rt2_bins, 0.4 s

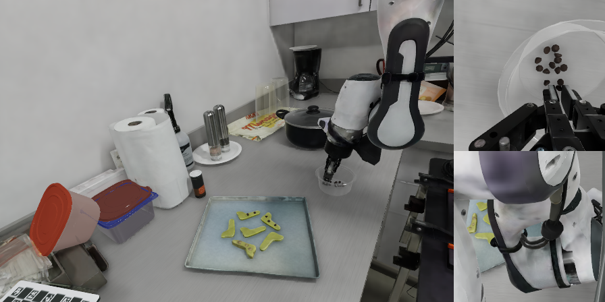R 436 -64 17, 20 -1 -98, -11 99 -3, 12. Camera 251 594 488, 60 -66 -45, -77 -62 -13

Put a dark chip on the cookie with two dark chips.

0 129 128 127 128 127 126 255
